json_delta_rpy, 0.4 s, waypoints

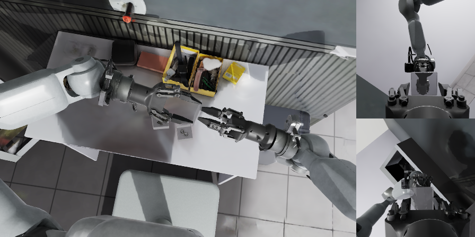R 378 -89 344, 14 98 16, 77 0 -64, 49. L 379 -67 346, -13 -98 -15, -63 20 -75, 63. Camera 143 -63 1113, 27 4 -96, 16 -99 0

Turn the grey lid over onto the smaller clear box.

{"right": {"position": {"x": 0.5, "y": 0.0, "z": 0.5}, "rotation": {"roll": 0.2, "pitch": 0.3, "yaw": -0.1}, "grip": 0.47}, "left": {"position": {"x": -0.1, "y": 0.6, "z": -0.5}, "rotation": {"roll": 0.1, "pitch": -0.1, "yaw": 0.1}, "grip": 0.49}}
